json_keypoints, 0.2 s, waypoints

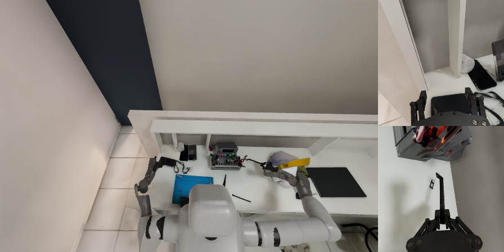R 470 -470 122, 68 47 -56, 67 -9 74, 9. L 465 345 156, 93 -22 -28, -24 -97 -3, 72. Camera -42 74 1228, 62 4 -78, 5 -100 -1
{"right": {"points": [388.2, -527.4, 188.8, 459.9, -469.1, 110.9, 479.5, -471.7, 132.4]}, "left": {"points": [353.1, 371.9, 189.4, 454.0, 300.1, 154.6, 476.4, 389.7, 157.3]}}

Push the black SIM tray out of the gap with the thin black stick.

{"right": {"points": [323.6, -530.6, 132.4, 409.4, -469.0, 74.7, 421.9, -482.8, 82.0]}}
